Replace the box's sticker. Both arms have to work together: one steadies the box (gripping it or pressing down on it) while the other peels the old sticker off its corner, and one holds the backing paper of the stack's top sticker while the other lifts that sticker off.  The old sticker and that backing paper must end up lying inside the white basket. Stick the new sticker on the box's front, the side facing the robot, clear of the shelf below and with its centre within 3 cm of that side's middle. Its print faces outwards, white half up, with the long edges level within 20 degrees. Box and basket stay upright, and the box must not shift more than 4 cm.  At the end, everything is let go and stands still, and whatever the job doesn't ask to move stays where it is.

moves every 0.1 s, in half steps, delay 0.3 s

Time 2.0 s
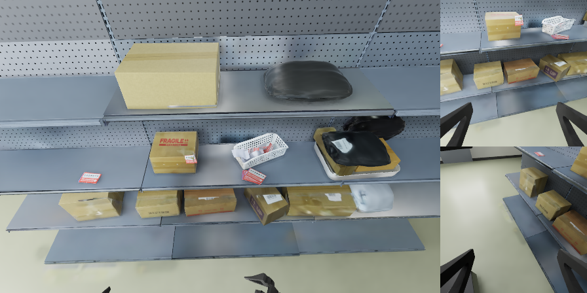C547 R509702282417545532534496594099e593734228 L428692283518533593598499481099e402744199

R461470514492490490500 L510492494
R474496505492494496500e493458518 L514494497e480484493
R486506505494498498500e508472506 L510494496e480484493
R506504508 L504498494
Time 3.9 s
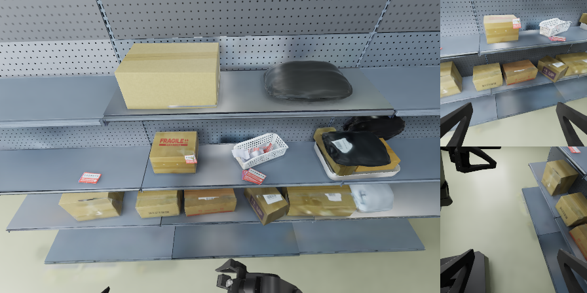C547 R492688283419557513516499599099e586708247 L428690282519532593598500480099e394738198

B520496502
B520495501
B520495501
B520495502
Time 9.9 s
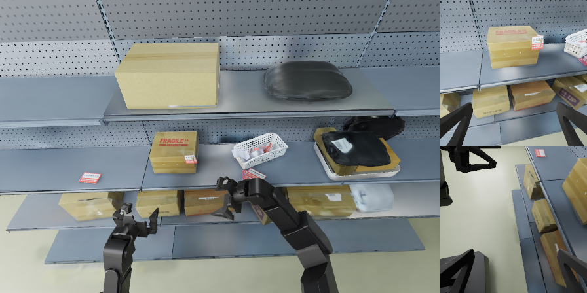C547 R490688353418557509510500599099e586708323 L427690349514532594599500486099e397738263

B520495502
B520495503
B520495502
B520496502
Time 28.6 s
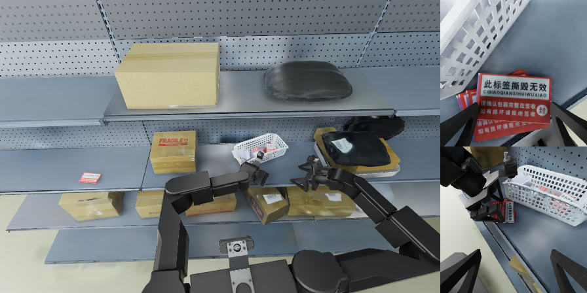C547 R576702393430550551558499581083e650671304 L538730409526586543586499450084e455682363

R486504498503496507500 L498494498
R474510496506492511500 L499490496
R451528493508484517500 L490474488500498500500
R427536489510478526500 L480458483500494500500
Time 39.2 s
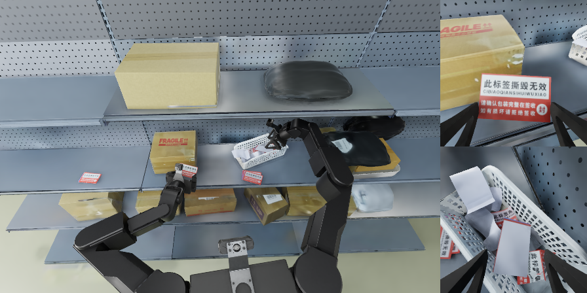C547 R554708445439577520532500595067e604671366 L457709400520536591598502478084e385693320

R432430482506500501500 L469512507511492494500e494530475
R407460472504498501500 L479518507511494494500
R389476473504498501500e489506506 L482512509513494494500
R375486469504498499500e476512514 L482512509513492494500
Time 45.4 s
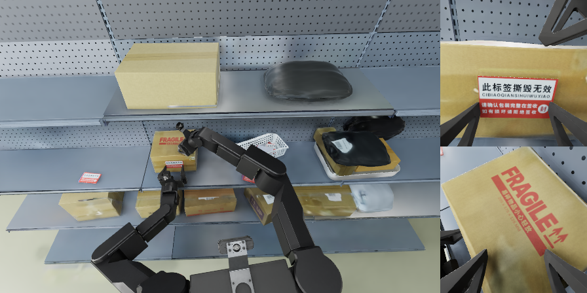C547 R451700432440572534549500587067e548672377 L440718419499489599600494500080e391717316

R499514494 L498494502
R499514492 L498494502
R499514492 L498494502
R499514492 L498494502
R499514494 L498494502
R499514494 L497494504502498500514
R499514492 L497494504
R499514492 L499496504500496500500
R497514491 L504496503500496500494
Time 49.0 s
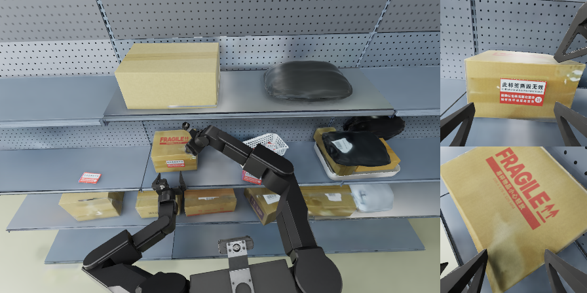C547 R463699431444577531549501587067e558672378 L439711403493488599600493506094e386715310

R609458486505500505500e604518480 L508502487
R607472488503502507500 L508502487
R611476491503502505500 L505500491
R613470491505502505500 L503500494
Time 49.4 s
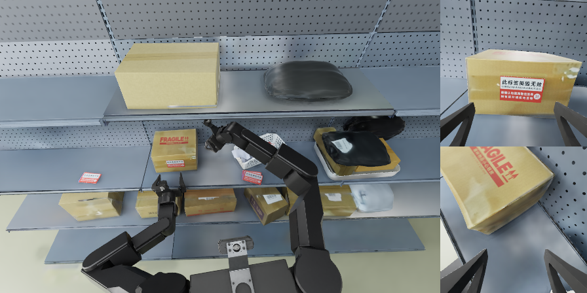C547 R487694432445576535553499585067e579673376 L439712401493488599600494506094e386716309

R612468493505504505500
R613470491505504505500
R612472493505504505500
R614472493503504505500
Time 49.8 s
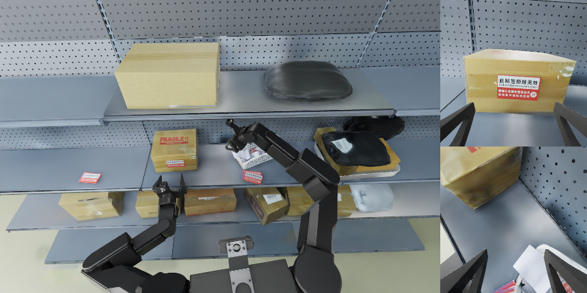C547 R511694432447576537556499583067e598676370 L440712400494488599600493505094e386716309

R610472495503504505500
R606470498505504505500
R577472500505504505500
R554474502503506505500
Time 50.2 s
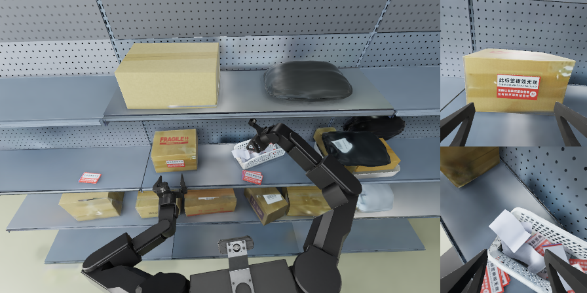C547 R534695431448576538559499581067e614677361 L440712400494488599600493505094e386716309

R522474501503502505500
R506472501505500505500
R502472502505500507500
R504474503503502505500
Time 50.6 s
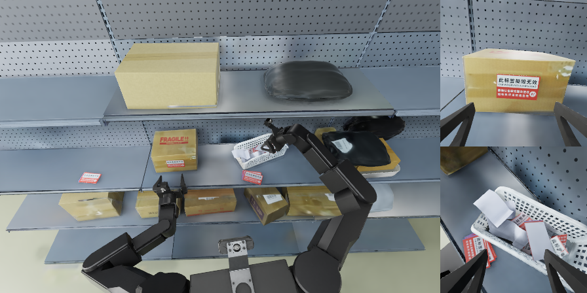C547 R549694431449576540560499580067e622677354 L441712400495488599600493505094e386716309

R504474501
R504472501503500505500
R502476500
R504482503
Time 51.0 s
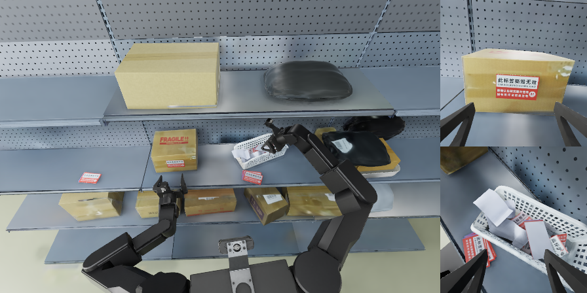C547 R549694430449576540560499580067e623678353 L441712400495488599600493504094e386716309

R502488502
R500490502
R500490502
R500490500
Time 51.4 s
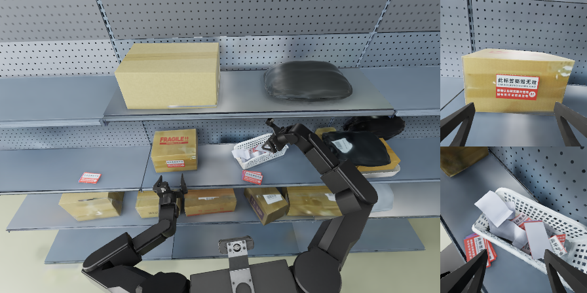C547 R549693430447575540560500580067e623678353 L441712400495488599600493504094e386716309

R500492500
R498496500
hold
hold
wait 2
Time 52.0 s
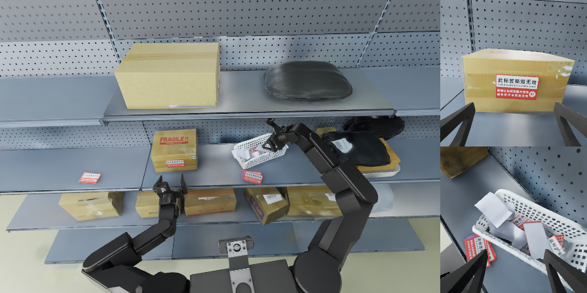C547 R549692431447575541561500580067e623677353 L441712400495488599600493504094e386716309

hold
hold
hold
hold
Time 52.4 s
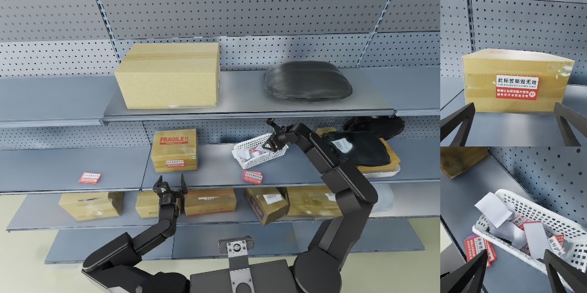C547 R549692431447575541561500580067e623677353 L441712400495488599600493504094e386716309

hold
hold
hold
hold
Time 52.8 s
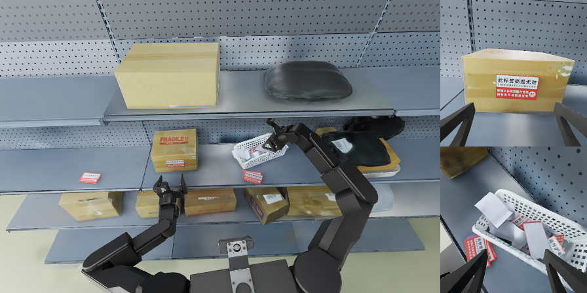C547 R549692431447575541561500580067e623677353 L441712400495488599600493504094e386716309

done
